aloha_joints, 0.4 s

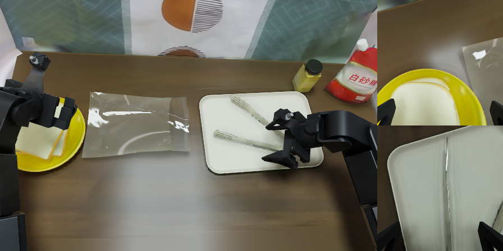R joints -22 25 15 -81 -47 63 70, 418 -148 61, 15 62 -77, 97 -26 -3, 82. L joints 21 -29 4 83 34 -26 -75, 502 357 105, 53 -18 -83, -34 -94 -1, 99. Camera 138 115 760, 42 -9 -90, -4 -100 8
[0.375, -0.504, 0.070, 1.454, 0.602, -0.447, -1.305, 0.99, -0.388, 0.433, 0.264, -1.416, -0.823, 1.106, 1.230, 0.82]

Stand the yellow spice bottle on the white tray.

[0.375, -0.504, 0.070, 1.454, 0.602, -0.447, -1.305, 1.00, -0.408, 0.450, 0.285, -1.426, -0.833, 1.098, 1.215, 0.90]
